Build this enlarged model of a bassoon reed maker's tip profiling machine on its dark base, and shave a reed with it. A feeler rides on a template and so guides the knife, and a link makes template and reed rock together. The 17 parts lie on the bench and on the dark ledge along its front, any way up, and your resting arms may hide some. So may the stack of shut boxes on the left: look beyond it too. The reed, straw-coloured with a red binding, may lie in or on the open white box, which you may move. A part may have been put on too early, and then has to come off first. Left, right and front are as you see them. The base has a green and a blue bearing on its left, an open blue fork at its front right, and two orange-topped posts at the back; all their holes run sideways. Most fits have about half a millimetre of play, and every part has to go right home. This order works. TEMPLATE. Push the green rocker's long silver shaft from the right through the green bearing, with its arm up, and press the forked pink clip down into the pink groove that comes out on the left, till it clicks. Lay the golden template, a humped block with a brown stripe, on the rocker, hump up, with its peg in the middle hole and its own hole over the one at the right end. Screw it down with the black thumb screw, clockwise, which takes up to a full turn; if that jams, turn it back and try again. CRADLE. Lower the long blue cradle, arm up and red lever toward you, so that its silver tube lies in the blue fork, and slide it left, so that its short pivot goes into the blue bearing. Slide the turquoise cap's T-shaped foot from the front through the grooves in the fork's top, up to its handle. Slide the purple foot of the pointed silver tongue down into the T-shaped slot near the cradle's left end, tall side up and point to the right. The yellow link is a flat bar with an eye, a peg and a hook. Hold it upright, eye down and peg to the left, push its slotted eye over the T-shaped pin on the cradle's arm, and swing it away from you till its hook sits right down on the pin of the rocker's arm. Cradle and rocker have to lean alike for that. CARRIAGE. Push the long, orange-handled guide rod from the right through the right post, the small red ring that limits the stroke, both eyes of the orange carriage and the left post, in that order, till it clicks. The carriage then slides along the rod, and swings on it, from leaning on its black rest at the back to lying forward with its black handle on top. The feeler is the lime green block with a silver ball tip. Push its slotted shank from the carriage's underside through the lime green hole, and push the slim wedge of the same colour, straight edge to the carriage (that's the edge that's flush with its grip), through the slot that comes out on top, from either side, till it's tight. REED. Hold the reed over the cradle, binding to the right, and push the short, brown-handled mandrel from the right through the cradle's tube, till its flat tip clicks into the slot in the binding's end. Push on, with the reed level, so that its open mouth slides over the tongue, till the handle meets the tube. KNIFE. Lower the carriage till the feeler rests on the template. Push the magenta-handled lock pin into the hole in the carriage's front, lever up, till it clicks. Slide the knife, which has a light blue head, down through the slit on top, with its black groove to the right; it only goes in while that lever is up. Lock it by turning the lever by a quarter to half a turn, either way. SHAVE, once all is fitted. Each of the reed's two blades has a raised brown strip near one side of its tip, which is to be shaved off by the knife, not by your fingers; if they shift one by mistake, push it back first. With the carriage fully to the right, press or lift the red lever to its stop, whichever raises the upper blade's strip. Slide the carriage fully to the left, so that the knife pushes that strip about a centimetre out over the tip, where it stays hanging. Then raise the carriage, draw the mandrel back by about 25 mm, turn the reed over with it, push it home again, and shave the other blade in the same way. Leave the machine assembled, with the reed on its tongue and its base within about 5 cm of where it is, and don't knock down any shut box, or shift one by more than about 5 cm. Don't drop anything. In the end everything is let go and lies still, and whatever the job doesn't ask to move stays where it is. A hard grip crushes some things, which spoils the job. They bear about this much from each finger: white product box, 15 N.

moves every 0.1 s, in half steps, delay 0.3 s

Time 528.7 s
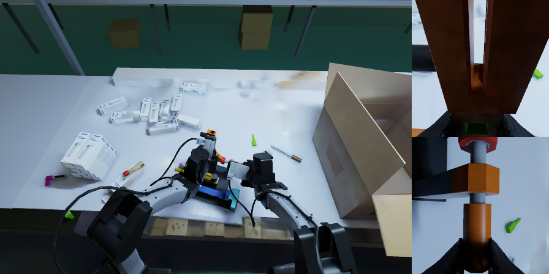C551 R537689364480564574523429567020 L504673377529533590595499470028

L496504506484502505500
L496504506486500505500
L496504506486500505500
L496504506486502505500
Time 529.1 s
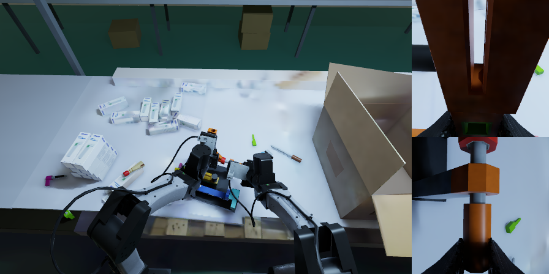C551 R537689364480564574523429567020 L504674378528538588595499470028

L496504506488502505500
L494502504490502502500
L494502502492502502500
L494502502494500502500
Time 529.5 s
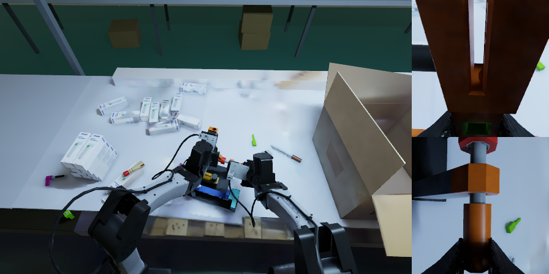C551 R537689364480564574523429567020 L505674379528543586595499470028

L494502502
L494502502
L494502500
L496502500
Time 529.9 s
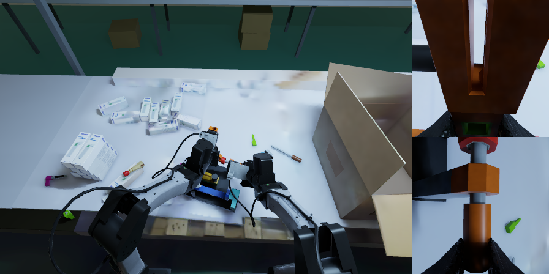C551 R537689364480564574523429567020 L505674379528545585595499470028

hold
hold
hold
hold
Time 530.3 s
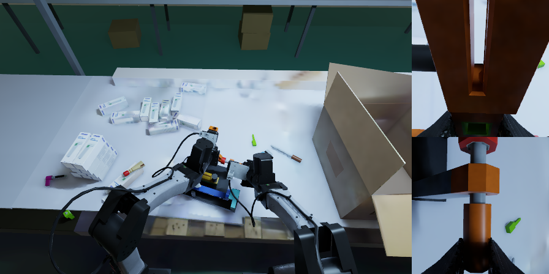C551 R537689364480564574523429567020 L505674379528546584595498469028

L498500498500500500521
L498502498500500500521
L496494502504500506513
L492484506510500510500
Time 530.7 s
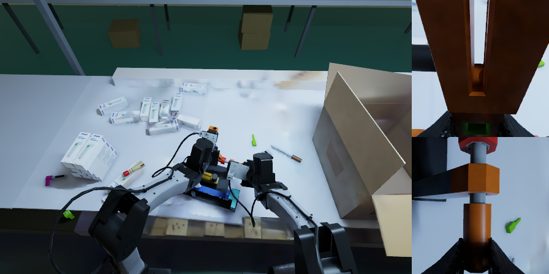C551 R537689364480564574523429567020 L505674379528547584595497469031

L492486506511500511500
L492484506511502511500
L488480495510500510500
L485474485510500508500
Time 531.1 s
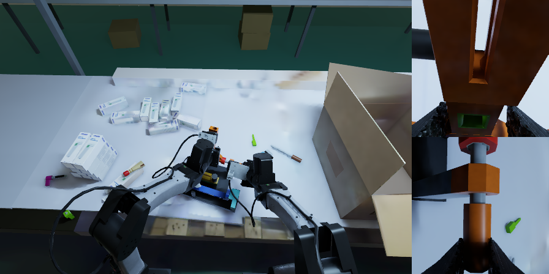C551 R537689364480564574523429567020 L506676378530549582595493470048

L483470479508500506500
L483470481508498504500
L485466481508498502500
L487460483510498502500
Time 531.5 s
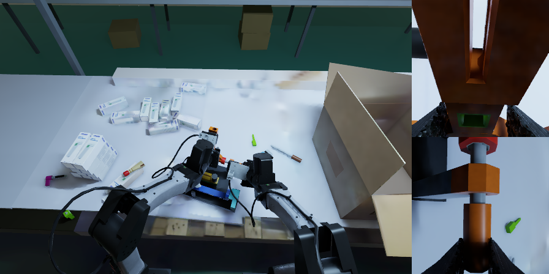C551 R537689364480564574523429567020 L505676377529549582595496469048

L487458479510498500500
L489454481510498500500
L489450481512498499500
L491448484512498497500
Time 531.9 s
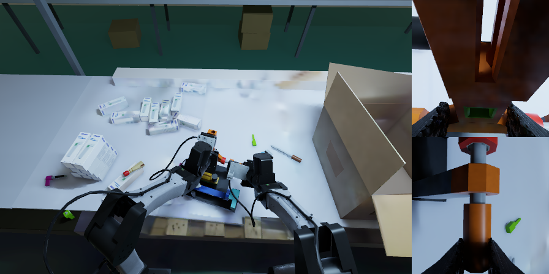C551 R537689364480564574523429567020 L503677375529551581595497469048

L492448490514498497500
L494444496516496495500
L494444500516496495500
L496442500516496495500
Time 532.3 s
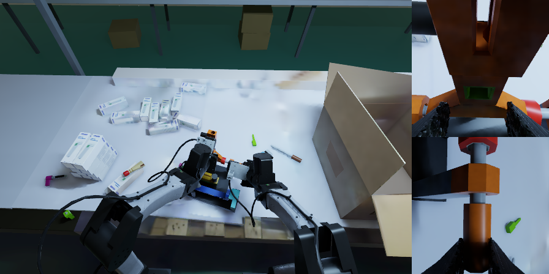C551 R537689364480564574523429567020 L503678372529553580595498468048

L496442502518496495500
L496440502518496495500
L496446504518496495500
L496462506514496495500
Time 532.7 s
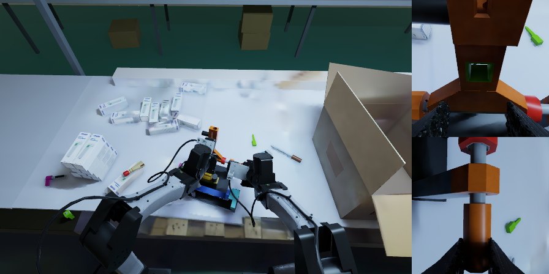C551 R537689364480564574523429567020 L502678371528554580595498468048

L498482506508498498500
L500494506
L502498504
hold
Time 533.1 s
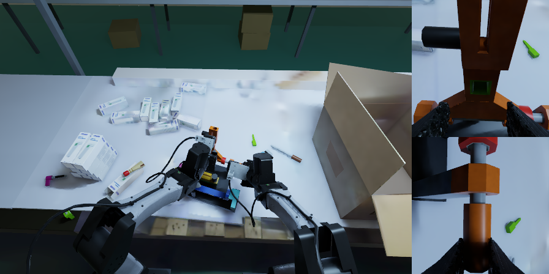C551 R537689364480564574523429567020 L502671371528548583595498469048

hold
hold
hold
hold
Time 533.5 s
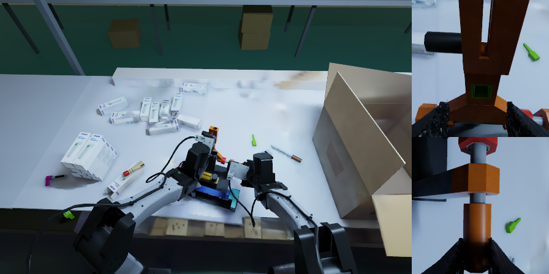C551 R537689364480564574523429567020 L502670372528547584595498469048

R496500500498498502500
R492498500
R490496502496496504500
R486496503496496506500
R484496503494496506500
R482494503492494506500
R482494503490494508500
R480494505490494508500
R480494505490492508500
R478494507492492508500
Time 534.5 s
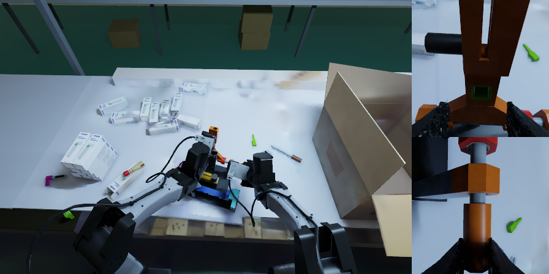C551 R537690364480565573523430568020 L502670372528546584595498469048

R478494507492492508500
R478494507492490510500
R476494507490490510500
R476492509490490510500
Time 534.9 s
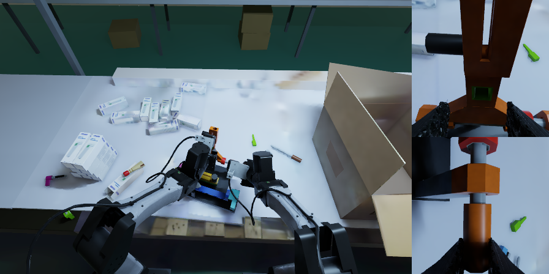C551 R537690363480567571524433570020 L502670372528546584595498469048

R474492509491490512500
R474492507493490512500
R474492509493488514500
R472492509493488514500
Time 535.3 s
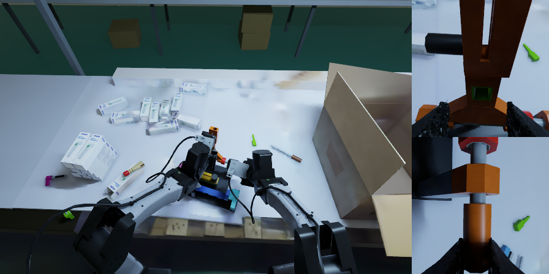C551 R537690363480570569525436572020 L502670372528546584595498469048

R472492509491488514500
R470492509493488514500
R470492509495488514500
R470492509497488512500
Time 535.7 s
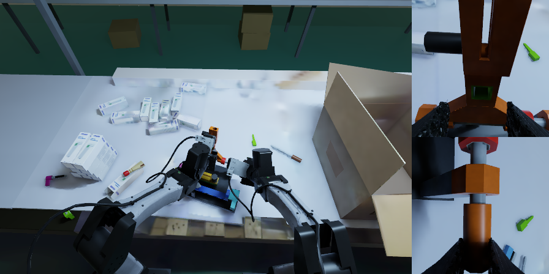C551 R536690363480572567526438574020 L502671372528547584595498469048

R470490509501488512500
R472490509503488512500
R472490509504488510500
R472492509506488510500
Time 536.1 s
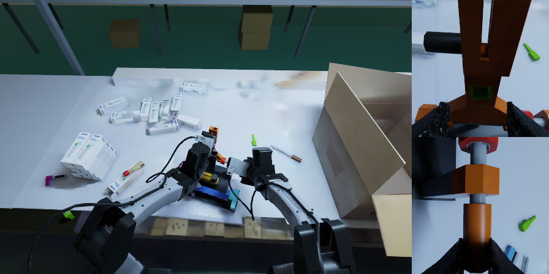C551 R536690364480573565526440575020 L502671372528547584595498469048

R470492509506488510500
R470492509508488510500
R472492509510488510500
R472492509512488507500
R476492507512490505500
R482492507512492503500
R484492505508492504500
R484492505508492504500
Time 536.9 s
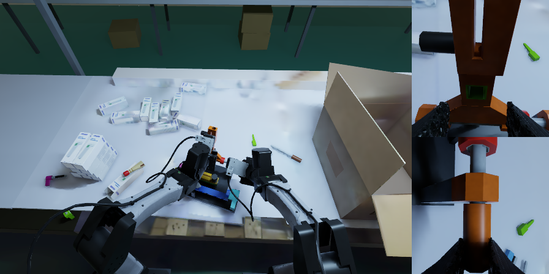C551 R535690364478571567526438574020 L502671372528547584595498469048

R484492505506494504500
R484492505506492504500
R484492505506494504500
R484492505506494504500
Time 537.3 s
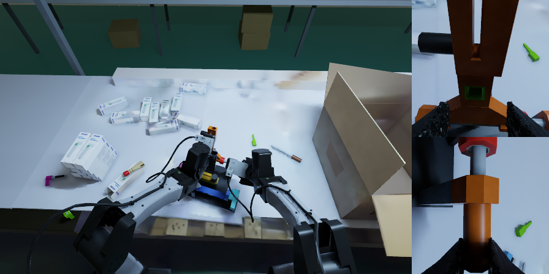C551 R535690364477569568525437573020 L502670372528547584595498469048

R484492505506494504500
R484492505506494504500
R484492505506494504500
R484492505506494504500
R484492505504494504500
R484492505504494504500
R484492505504494504500
R484492505506494502500
R484492505508494502500
R486492505510494502500
R484492505512494499500
R484492505512494499500
R484492505512494499500
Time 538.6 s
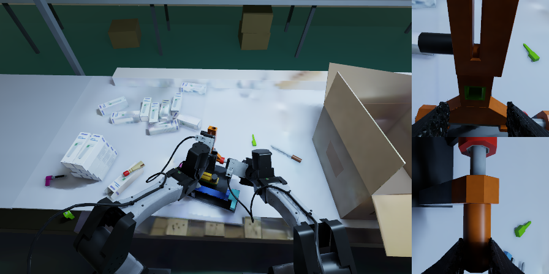C551 R535690364477569569525436572020 L502670372528547584595498469048

R484492505512494499500
R484492505512494499500
R484492505512494499500
R486492505512494499500
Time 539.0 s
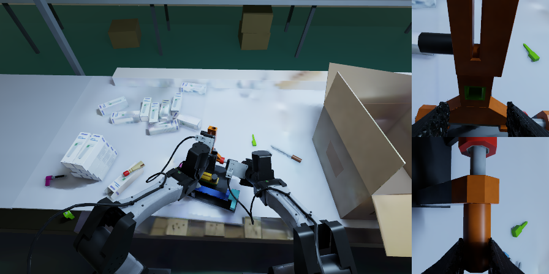C551 R535690364478567571525433570020 L502670372528547584595498469048

R486492505510494500500
R484492505506494502500
R484492505504494502500
R484492505502494502500
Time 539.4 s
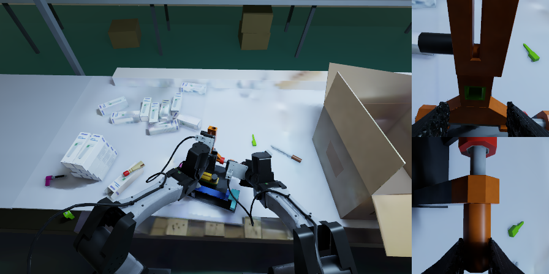C551 R535690364478565573524431568020 L502670372528547584595498469048

R484492505500494502500
R484492505498494504500
R484492505496494504500
R484492505494494504500
R484492505492494504500
R484492505490494506500
R484492505490494506500
R484492505490494506500
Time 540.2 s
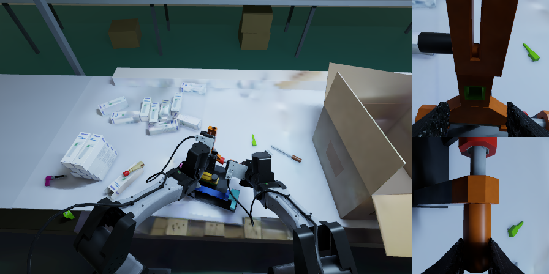C551 R535689364478565573524431569020 L502671372528547584595498469048

R484492505490494508500
R484492505490492508500
R484492505494492508500
R484492505498492506500
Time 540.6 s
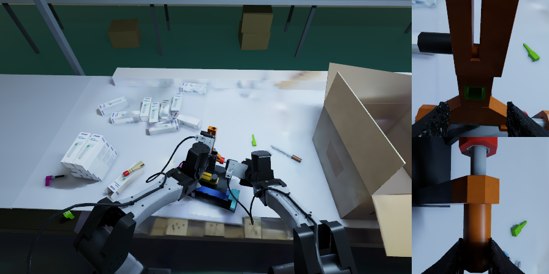C551 R535690364478567571524434571020 L502671372528547584595498469048

R484492505500492506500
R484492505502492506500
R484492505504492504500
R484492505506492504500
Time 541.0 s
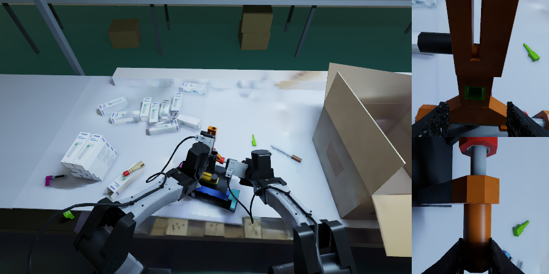C551 R535690364478568570525435572020 L502671372528547584595498469048

R484492505508492504500
R484492505510492502500
R484492505510492504500
R484492505508494504500
R484492505506494502500
R484492505506494502500
R484492505506494504500
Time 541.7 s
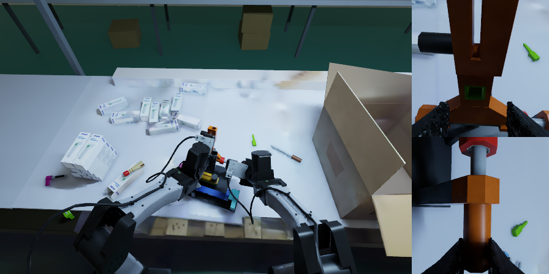C551 R535690364478567571524434571020 L502671372528547584595498469048

R484492505506494504500
R484492505506494502500
R484492505506494502500
R484492505506494502500
R486492505506494502500
R484492505506494504500
R484492505506494504500
R484492505506494502500
R490494502504496502490
R494498500502498502490
R492498502502498502521
R492498502502498502522
R502498504502502500515
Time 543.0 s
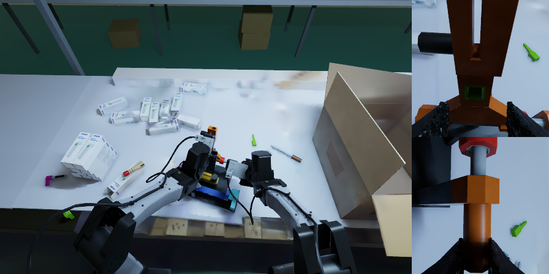C551 R535690364478567571524433570020 L502671372528547584595498469048

R543502514502516492500
R549502516502518492500
R547502514502518492500
R556500503502516490500
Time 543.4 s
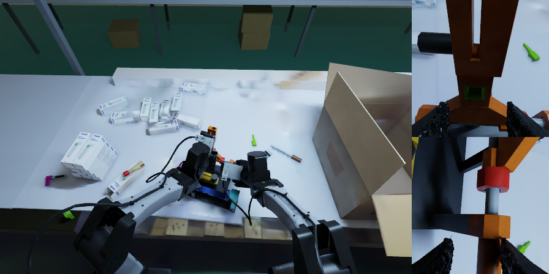C551 R527689363468566568520434573040 L502671372528547584595498469048

R564496493502516490500
R567492483502512492500
R561490477500508492500
R551494475498506494500
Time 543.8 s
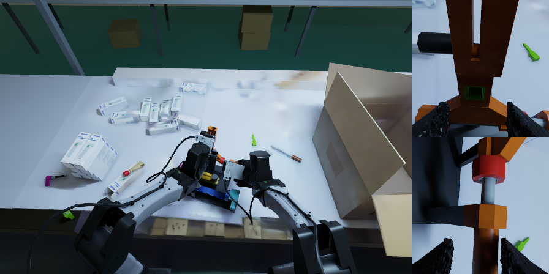C551 R531689363470565569522434572040 L502671372528547584595498469048

R531504478496504494500
R527508479494502496500
R525508481494502496500
R529506481496504496500
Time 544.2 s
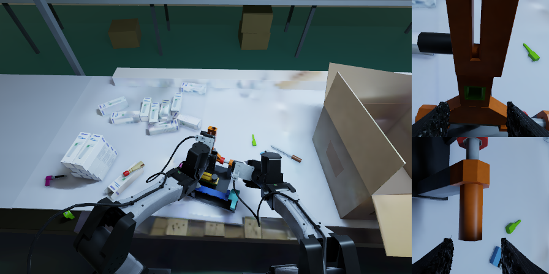C551 R539686361473564572524432569040 L502671372528547584595498469048

R527504481496504496500
R525506481496504496500
R527506483496504496500
R525506483494504496500
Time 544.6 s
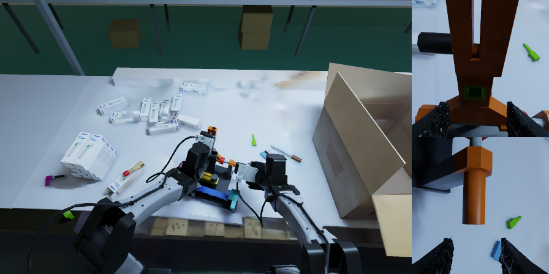C551 R541686359473564572523432569040 L502671372528547584595498469048

R521508487494504496500
R515508489494504496500
R512508491496504496500
R512506493496504496500
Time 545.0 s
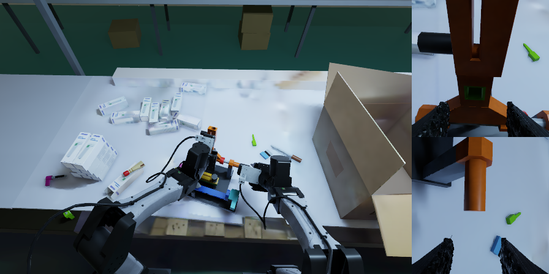C551 R544685358473564572523432569040 L502671372528547584595498469048

R512506493496504496500
R512506493496504496500
R512506495496504496500
R510504498
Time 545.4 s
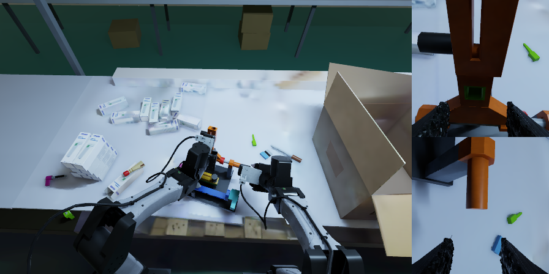C551 R544685357473564571523432570040 L502671372528547584595498469048

R508502500
R506500502
R506498502
R506498504
